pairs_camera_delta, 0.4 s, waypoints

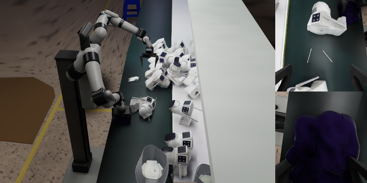R -111 175 1962, -4 58 82, 100 -4 8, 85. L 80 -186 2046, -6 100 -5, -99 -6 8, 89. Camera 1278, 0 -83 -56

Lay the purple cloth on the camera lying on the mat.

R: position x=+3 y=+4 z=-1 rotation rx=-0.8 ry=+0.2 rz=-1.1 grip=-38 | L: position x=+0 y=+0 z=+0
